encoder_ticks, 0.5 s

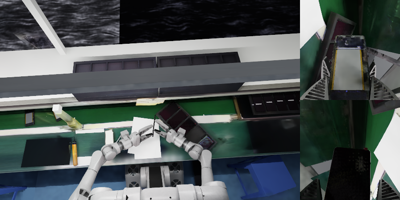R joints -84 -8 8 -78 99 -59 1, 452 -24 164, 62 75 -22, -41 7 -91, 99. L joints 85 40 18 -94 -134 39 10, 412 15 193, 46 -82 -34, 50 -7 86, 73. Camera 52 24 1540, 40 -1 -91, -5 -100 -1
1088,1962,2145,1157,3173,1379,2061,99,3014,2502,2248,973,520,2495,2161,73

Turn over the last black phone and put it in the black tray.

1092,1969,2141,1154,3172,1392,2052,66,3015,2502,2247,973,521,2495,2162,60
